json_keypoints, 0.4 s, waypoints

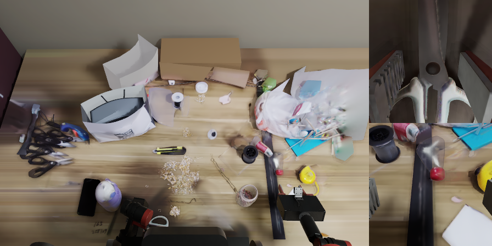R 317 -409 168, 79 -1 -61, -2 -100 -1, 70. L 206 179 20, -2 -6 -100, 99 -16 -1, 38. Camera -25 -7 1328, 48 1 -88, 0 -100 -1
{"right": {"points": [222.7, -407.8, 241.7, 318.3, -363.7, 168.6, 316.6, -453.7, 167.6]}, "left": {"points": [207.5, 186.7, 139.4, 234.1, 174.4, 19.5, 177.0, 183.7, 19.8]}}

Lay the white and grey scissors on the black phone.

{"left": {"points": [209.1, 185.3, 131.2, 236.8, 172.7, 11.5, 179.2, 182.1, 11.4]}}
